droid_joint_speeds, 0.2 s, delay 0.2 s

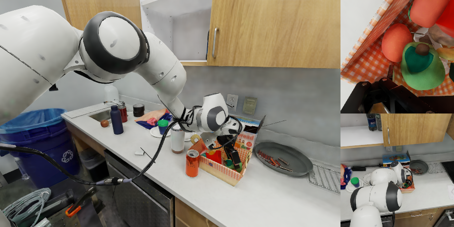R joints 5 54 -19 -87 -9 150 47, 729 -192 67, 14 -36 -92, 71 69 -16, 78. Camera 166 -342 531, 65 66 -38, 71 -71 -2

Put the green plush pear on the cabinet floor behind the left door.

[-0.01, -0.02, 0.01, -0.03, 0.01, 0.04, -0.01, 0.11]
